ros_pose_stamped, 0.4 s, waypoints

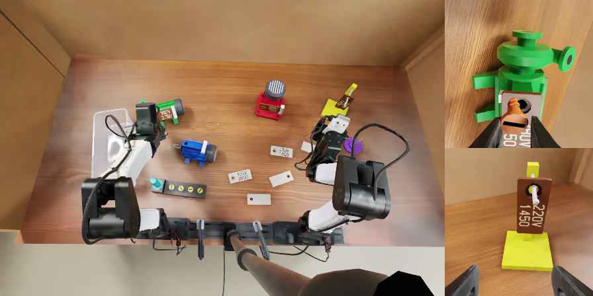R 389 -357 131, 88 -41 -23, -42 -91 1, 53. L 371 306 117, 64 24 -73, 66 32 68, 19. Camera -37 23 930, 36 2 -93, 4 -100 -1
right_pose: {position: {x: 0.3889, y: -0.3573, z: 0.1306}, orientation: {x: 0.766, y: -0.164, z: 0.607, w: 0.136}}
right_gripper: {position: 0.0531}
left_pose: {position: {x: 0.3709, y: 0.3056, z: 0.1167}, orientation: {x: 0.505, y: 0.782, z: 0.295, w: 0.216}}
left_gripper: {position: 0.0188}

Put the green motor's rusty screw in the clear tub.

right_pose: {position: {x: 0.3880, y: -0.2641, z: 0.1336}, orientation: {x: 0.773, y: -0.001, z: 0.619, w: 0.143}}
right_gripper: {position: 0.0540}
left_pose: {position: {x: 0.3515, y: 0.4069, z: 0.1501}, orientation: {x: 0.471, y: 0.808, z: 0.300, w: 0.189}}
left_gripper: {position: 0.0137}
